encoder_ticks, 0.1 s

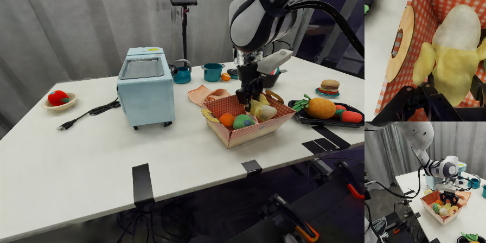R joints 0 19 -1 -126 -13 130 -7, 486 -41 72, -25 -17 -95, -28 95 -10, 48. Camera 147 383 393, 72 -28 -63, -39 -92 -4
2046,2260,2041,616,1899,3523,1973,48

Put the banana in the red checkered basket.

2049,2286,2035,631,1889,3533,1992,9
